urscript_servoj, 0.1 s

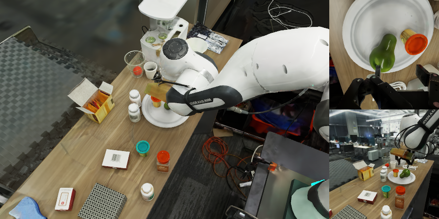R joints 26 28 -35 -116 -1 151 82, 640 -128 103, 17 -28 -95, 99 7 15, 64. Camera 372 400 851, 27 -48 -83, -87 -49 0
servoj([0.4503, 0.4863, -0.6143, -2.0314, -0.0235, 2.6290, 1.4341])
rq_move(57)

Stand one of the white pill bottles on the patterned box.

servoj([0.2310, 0.5463, -0.3940, -1.7473, 0.1234, 2.3942, 1.0101])
